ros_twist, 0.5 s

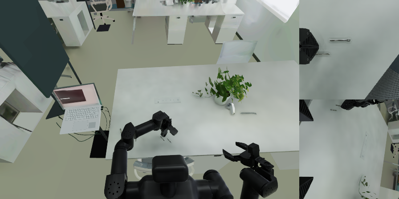R 272 -449 272, 75 31 -59, 39 -92 0, 108. L 480 -51 45, 0 1 -100, -58 81 0, 0. Camera -95 66 1234, 64 0 -77, -4 -100 -3

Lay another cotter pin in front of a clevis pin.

right_twist: {linear: {x: 0.000, y: 0.000, z: 0.000}, angular: {x: 0.00, y: 0.00, z: 0.00}}
right_gripper: {position: 0.108}
left_twist: {linear: {x: -0.052, y: -0.067, z: -0.008}, angular: {x: -0.14, y: -0.09, z: -0.03}}
left_gripper: {position: 0.021}
